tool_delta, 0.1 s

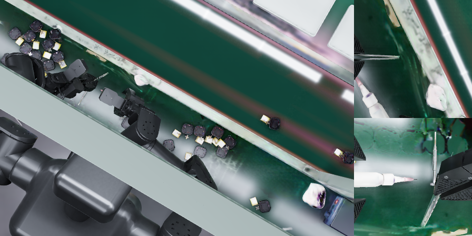R -215 1456 133, -37 91 20, 48 0 88, 51. L -323 1440 206, 32 92 21, 52 1 -85, 9. Camera 1507, 0 100 5, 100 0 0

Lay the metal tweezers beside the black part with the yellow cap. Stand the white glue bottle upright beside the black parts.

R502501518499499500501 L487500496505499487491
